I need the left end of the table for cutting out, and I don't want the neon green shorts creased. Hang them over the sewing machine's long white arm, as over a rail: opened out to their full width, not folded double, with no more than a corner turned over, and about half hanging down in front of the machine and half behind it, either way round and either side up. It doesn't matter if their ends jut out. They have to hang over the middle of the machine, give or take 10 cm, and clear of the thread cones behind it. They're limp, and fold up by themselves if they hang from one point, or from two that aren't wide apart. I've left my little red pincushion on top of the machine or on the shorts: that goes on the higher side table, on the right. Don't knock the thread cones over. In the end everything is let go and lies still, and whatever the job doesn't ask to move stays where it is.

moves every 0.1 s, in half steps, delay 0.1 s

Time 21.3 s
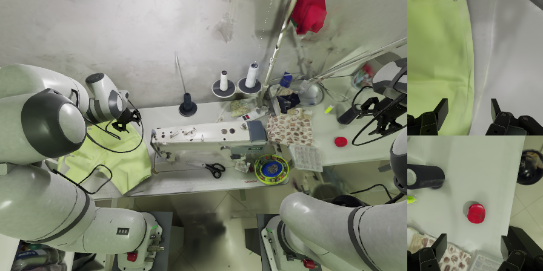C562 R660668345500600500520500402075e588555260 L397702370501600500578500562062e420560283

R496500501
R498500502
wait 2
L500520500
L500540500
L502558500
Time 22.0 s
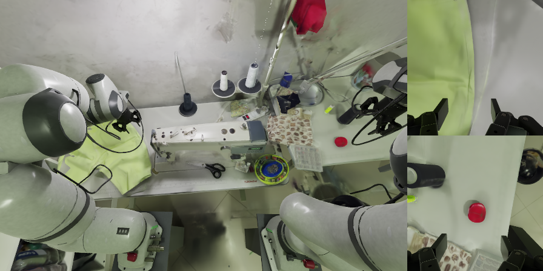C562 R660668345500600500520500402075e588555260 L397705370500600500578500562062e420561285

L502554500
L502542500
L500524502
L500520502
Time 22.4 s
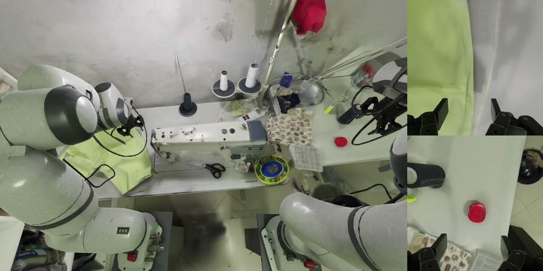C562 R660668345500600500520500402075e588555261 L398715369500600500578500562062e420565292

L500520502
L500524500
L500518502
L500512502
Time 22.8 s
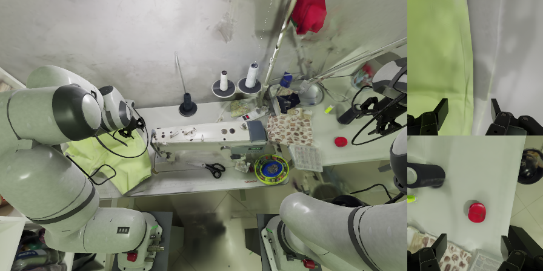C562 R660668345500600500520500402075e588555261 L398719369500600500578500562062e420567295

L500512500
L500516500
L502516502
L500508502
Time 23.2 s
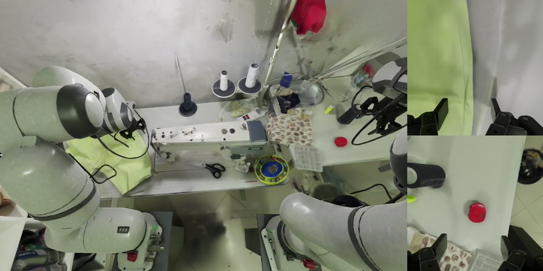C562 R660668345500600500520500402075e588555261 L398722369500600500578500562062e419568297

L500502502500502500460
L500502500500502500460
L502504500500500500460
L504508499500500500460
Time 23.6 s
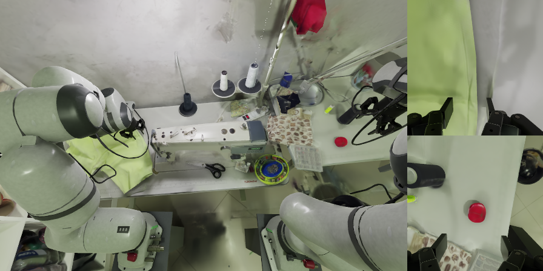C562 R660668345500600500520500402075e588555261 L397722370501600500578500562045e419568297

L506510499500500502460
L505512497498500502469
L497510492498500502479
L491508491498500500488
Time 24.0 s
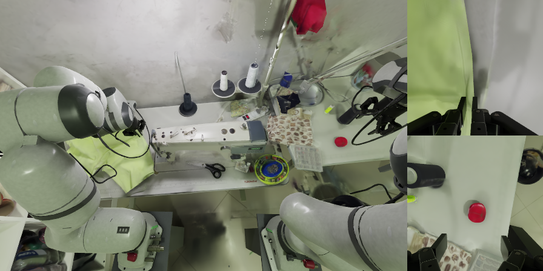C562 R660668345500600500520500402075e588555261 L398722371500600500579499562011e420569297

L495506493498500500491
L497506493498500500491
L499506496498500500491
L499506496
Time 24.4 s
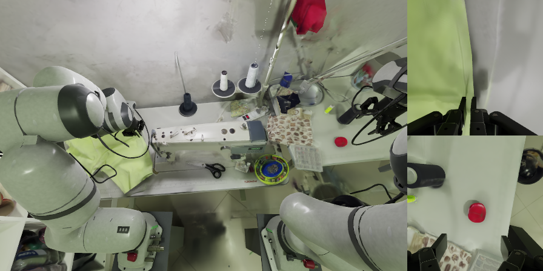C562 R660668345500600500520500402075e588555261 L398722370501600500578500562009e419568297

L499504496
L499504496
L499504496
L499504496
L499504496
L499504496
L499504496
L499504496
L499504496
L499504496
L499504496
L499504496
L499504496
L499504496
L499504496
L499504496
L497486492500502500491
L496468487500504500491
L495438481500508502491
L497420481500510502491
L499418480500510500491
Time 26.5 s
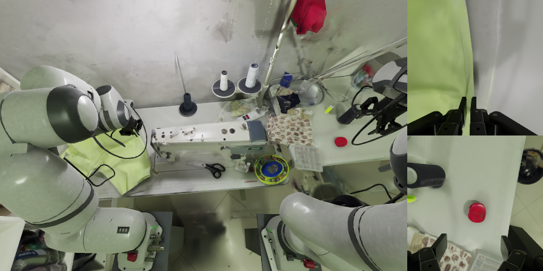C562 R660668345500600500520500402075e588555261 L397714368500600500581500559009e419565291

L499424478500508500491
L500420474500510500491
L504412472500510500491
L511406467500512500491
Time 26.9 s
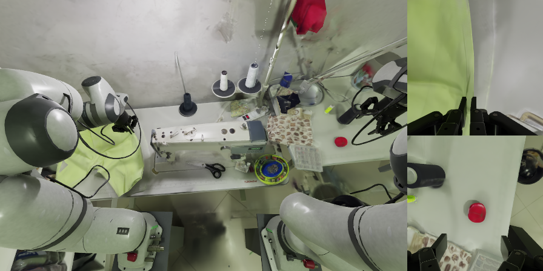C562 R660668345500600500520500402075e588555261 L397698363501600500585500553009e419557276

L513406464500512500491
L516408462500512500491
L514408462500510500491
L515408464500510502491
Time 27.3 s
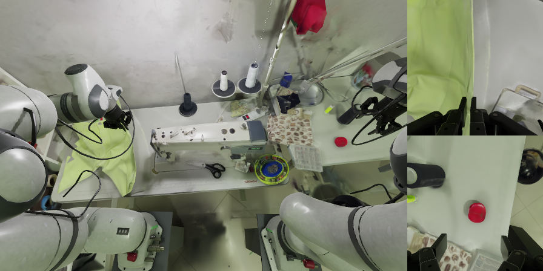C562 R660668345500600500520500402075e588555261 L399677355501600499590500544009e418553254

L519406466500512502491
L521404469500512502491
L520402473500510502491
L523400479499508504491
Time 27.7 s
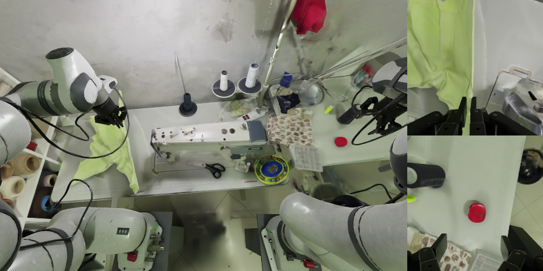C562 R660668345500600500520500402075e588555261 L403660350500600499593501538009e418553239

L525398481499508506491
L529398484499508506491
L528398486501506506491
L528400488501506506491
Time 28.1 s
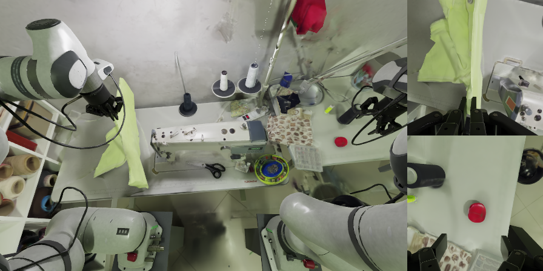C562 R660668345500600500520500402075e588555261 L409637346496600499595504531009e420555229

L528400488499508506491
L517440492
L505478497
L498506500
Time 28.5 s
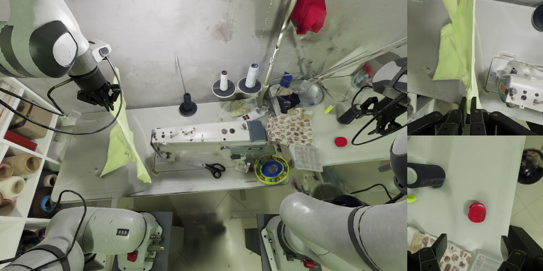C562 R660668345500600500520500402075e588555261 L413624344493600499596507528009e420556226

hold
L500492502
L500494500
hold
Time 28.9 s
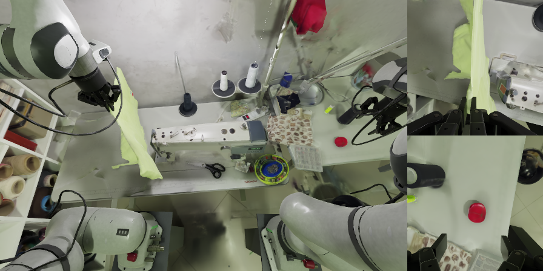C562 R660668345500600500520500402075e588555261 L413625345493600499596507528009e420556226

hold
hold
hold
hold
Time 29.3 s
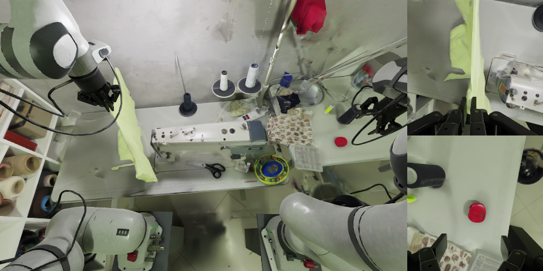C562 R660668345500600500520500402075e588555261 L413625344493600499596507528009e420556226

hold
hold
L510494499494506497491
L522490501486510496491
L538482505477516495491
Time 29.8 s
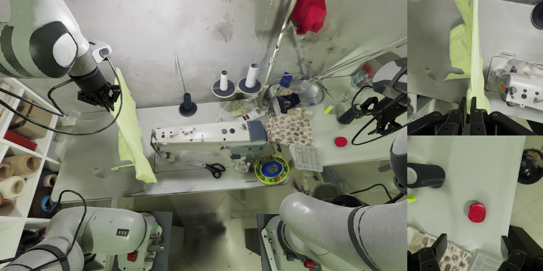C562 R660668345500600500520500402075e588555261 L414624344494600497597507525009e420556228

L545480512472522496491
L547478511473522494491
L546476506473522494491
L552474505476522497491
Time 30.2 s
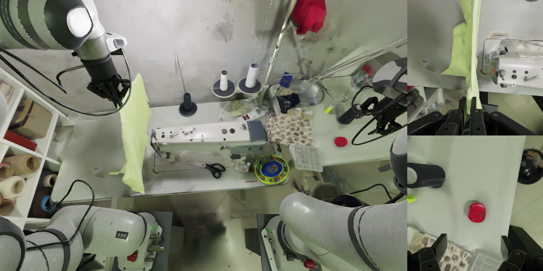C562 R660668345500600500520500402075e588555261 L423621345495598479599507508009e421553241

L564472507480520501491
L546484506490512501491
L540486502496510501491
L548484501499512504491
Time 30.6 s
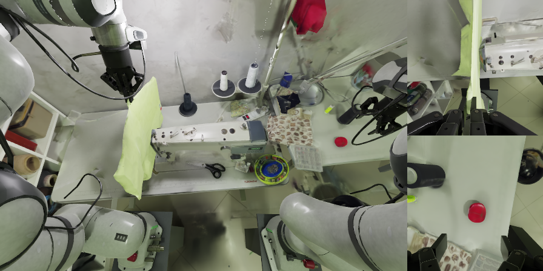C562 R660668345500600500520500402075e588555261 L433616346491595469600507495009e423553252

L570476502497514508491
L570476502495512509491
L560478503495510505491
L563476499495508505491
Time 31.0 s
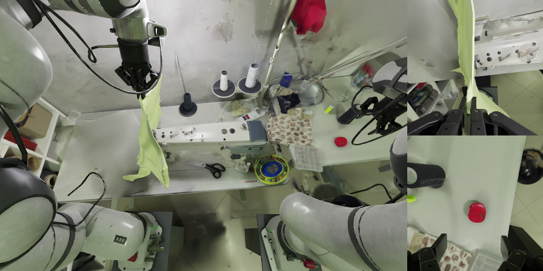C562 R660668345500600500520500402075e588555261 L447612346484594469598512486009e426553256

L565474495495508505491
L565476497493506507491
L563476497495506507491
L564472493495506505491
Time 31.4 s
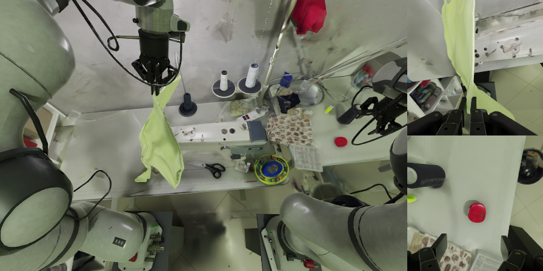C562 R660668345500600500520500402075e588555261 L460607345479592467597515480009e430554263

L563472495495506505491
L559476498495506505491
L538488499495504503491
L530490500498502502491
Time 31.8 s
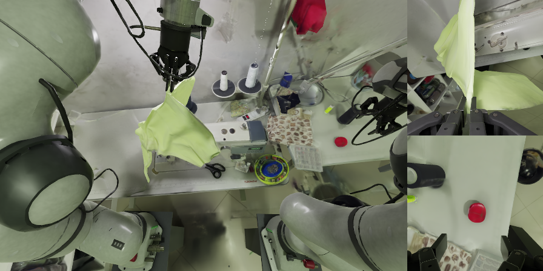C562 R660668345500600500520500402075e588555261 L472602344473590465595519475009e435556270

L526488500498502502491
L535486497
L529492498497502504491
L516494500
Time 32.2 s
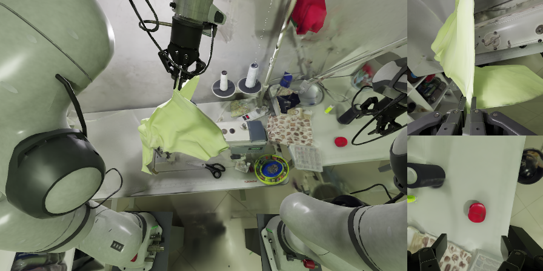C562 R660668345500600500520500402075e588555261 L478600343471589465594520474009e438558274

L514494502498502502491
L516496500
L516496500498502502491
L514496500
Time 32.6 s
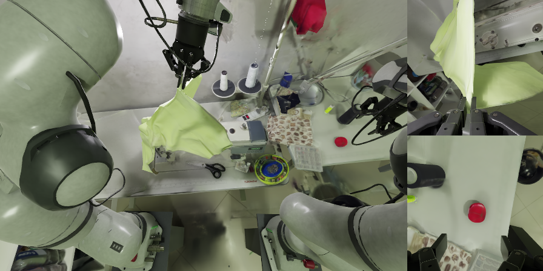C562 R660668345500600500520500402075e588555261 L481598343470589465594521472009e440559277

L514496500
L508498501
hold
hold
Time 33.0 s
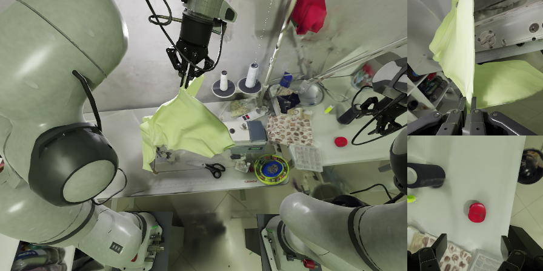C562 R660668345500600500520500402075e588555261 L483597342469588465594521472009e441560278

hold
hold
hold
hold
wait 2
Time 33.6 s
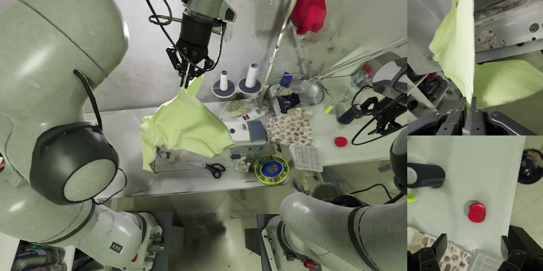C562 R660668345500600500520500402075e588555261 L483598343469588464594521472009e442560279

L521496493
L543494484498502500491
L564490475
L568490475
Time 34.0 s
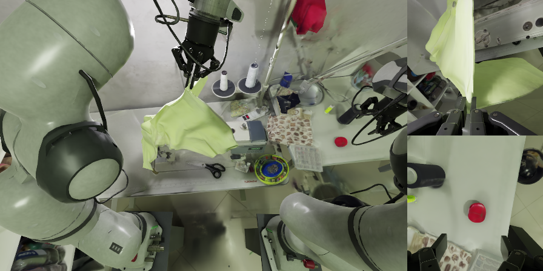C562 R660668345500600500520500402075e588555261 L489597340469588464593521471009e444562280

L557490480500498498491
L557494480
L562500478
L561502480498500500491
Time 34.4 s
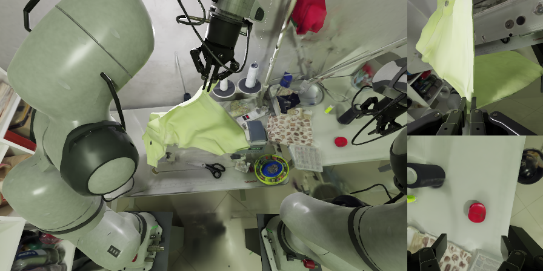C562 R660668345500600500520500402075e588555261 L501595336470588464594520471009e449565284

L559518486496494499491
L556528492494490497491
L560536490494490497491
L560542492496490499491
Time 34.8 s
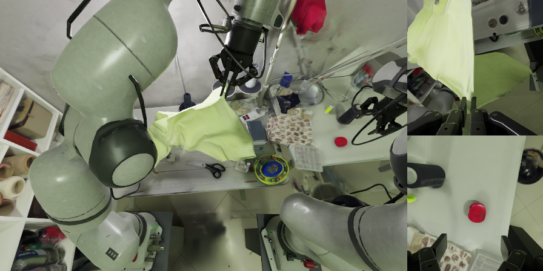C562 R660668345500600500520500402075e588555261 L515601333473587459595518475009e456571289

L555546496496488499491
L551552499496488497491
L551552499496488497491
L551552497496490497491
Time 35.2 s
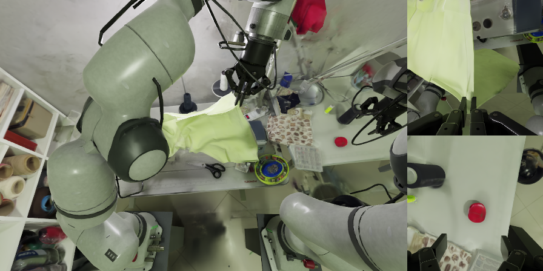C562 R660668345500600500520500402075e588555261 L524610333476586455597517481009e460575292

L553552497494490499491
L533534499496492499491
L528534500498492498491
L532540503500490498491
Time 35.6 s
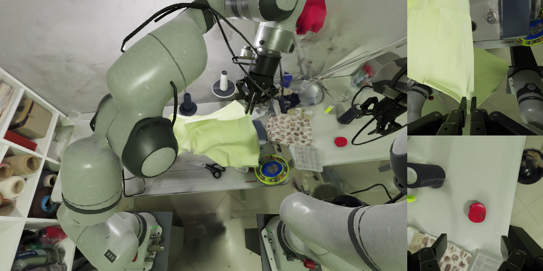C562 R660668345500600500520500402075e588555261 L532619333480585451598516487009e463579294

L542558500498488498491
L540568504498486498491
L533564507500484498491
L523556505502486498491
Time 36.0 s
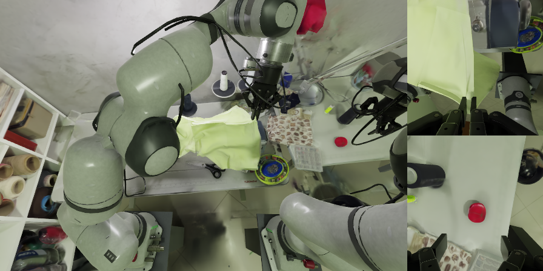C562 R660668345500600500520500402075e588555261 L540632334486585449599514497009e463580295

L523560507500486498491
L525564512503484496491
L520560513501486496491
L515556522506484499491
